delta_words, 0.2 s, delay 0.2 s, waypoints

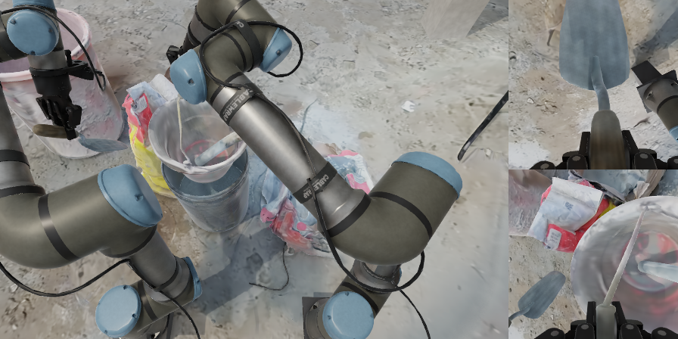R -162 530 596, -40 90 16, 89 42 -15, 17. L -490 632 510, -7 90 -42, 90 -13 -42, 30. Camera 1245, 1 84 54, 100 -1 0

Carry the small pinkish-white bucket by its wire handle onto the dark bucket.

R down 26 away 1 ccw 1 close 17 L right 1 ccw 1 close 30
